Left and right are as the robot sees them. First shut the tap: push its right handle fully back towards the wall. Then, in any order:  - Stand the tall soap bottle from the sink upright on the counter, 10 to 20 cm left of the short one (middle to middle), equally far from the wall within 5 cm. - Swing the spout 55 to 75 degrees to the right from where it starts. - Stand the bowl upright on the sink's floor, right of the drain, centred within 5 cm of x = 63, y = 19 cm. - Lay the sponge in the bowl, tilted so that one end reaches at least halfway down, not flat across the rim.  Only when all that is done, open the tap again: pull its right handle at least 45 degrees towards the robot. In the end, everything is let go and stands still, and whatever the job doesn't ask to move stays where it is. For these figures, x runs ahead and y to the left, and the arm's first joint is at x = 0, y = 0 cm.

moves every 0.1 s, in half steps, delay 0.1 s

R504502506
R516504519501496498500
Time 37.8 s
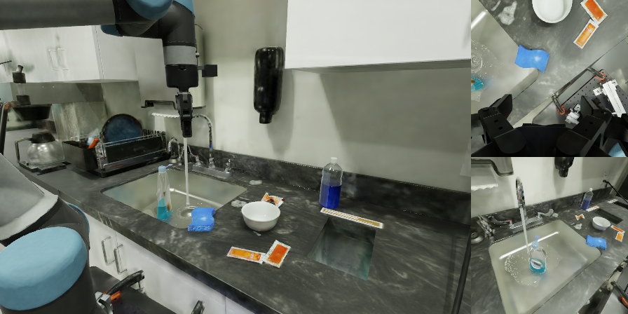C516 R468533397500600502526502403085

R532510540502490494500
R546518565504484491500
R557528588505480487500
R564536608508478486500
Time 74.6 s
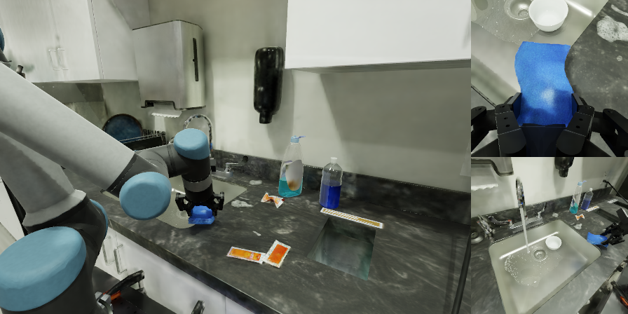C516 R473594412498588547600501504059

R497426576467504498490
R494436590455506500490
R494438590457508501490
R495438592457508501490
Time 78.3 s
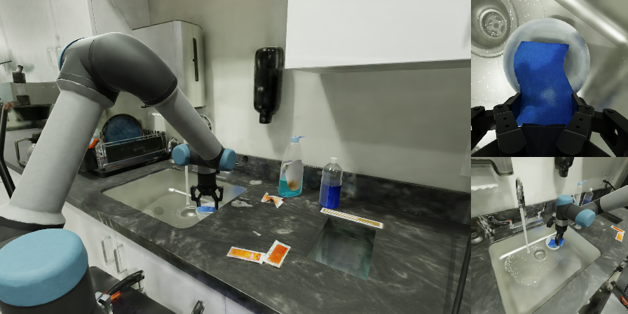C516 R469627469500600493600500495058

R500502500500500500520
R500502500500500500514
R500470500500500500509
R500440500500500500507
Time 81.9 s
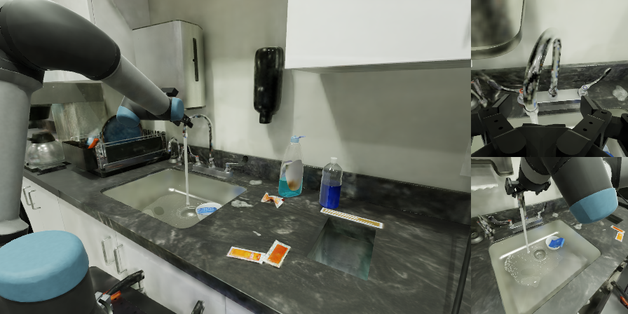C516 R444545512550564558576500435085

R520520520
R519520522
R515516516
R517508500500498500500
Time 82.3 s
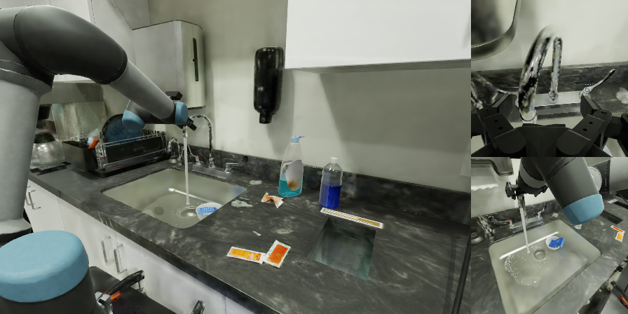C516 R447549515550564558576500435085

R520502486500494500500
R527500478500490500500
R526498478500490500500
R527496478500492500500
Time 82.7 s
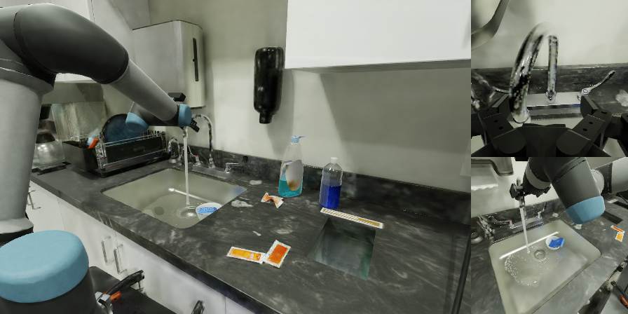C516 R451550513547564560579500439085

R526496478500492500500
R528496476500492500500
R526496478500492500500
R527496480502492501500
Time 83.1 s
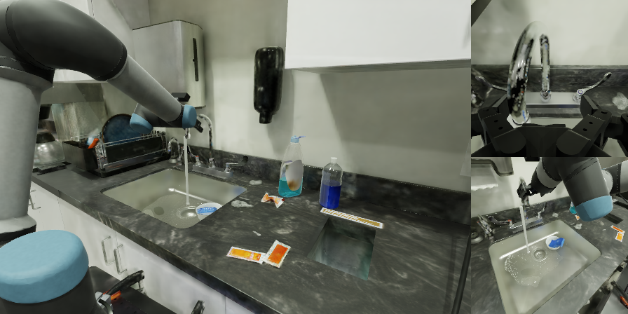C516 R454550510544565562582500442085

R528496483502490501500
R532496482500488500500
R532496482500488500500
R532496482501488498500
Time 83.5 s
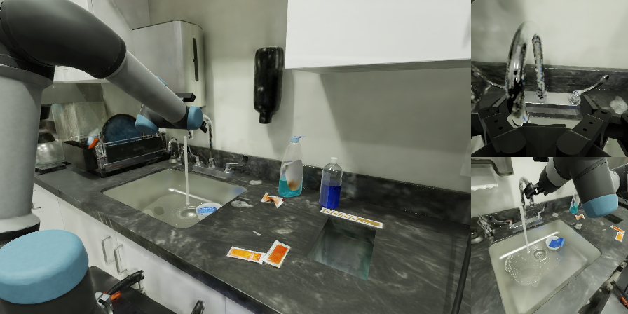C516 R459550507539565565586500448085

R529496485503490499500
R530496488500490500500
R531496491500490500500
R534496489500488500500
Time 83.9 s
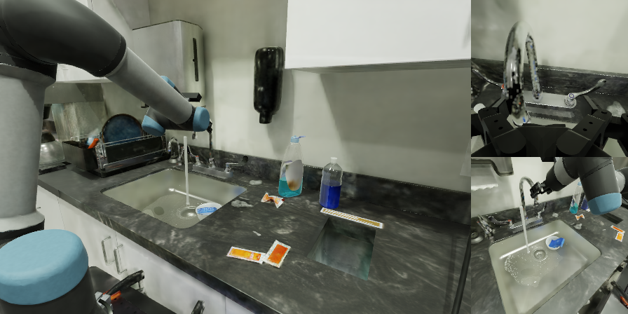C516 R464550505534565568590500455085

R533498491500488500500
R536498490500488500500
R531498492500490500500
R532496495501490498500
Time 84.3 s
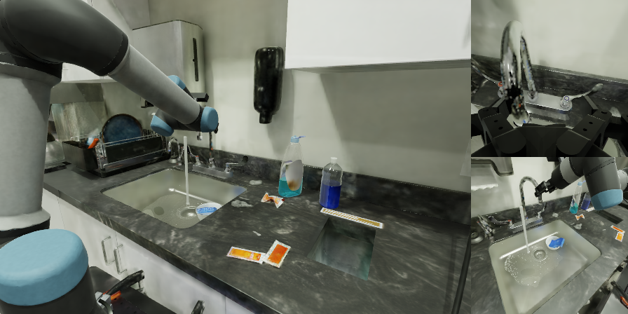C516 R469550504529565570592500462085

R531496497500488500500
R537496499500488500500
R536496501502488501500
R535496503503488499500
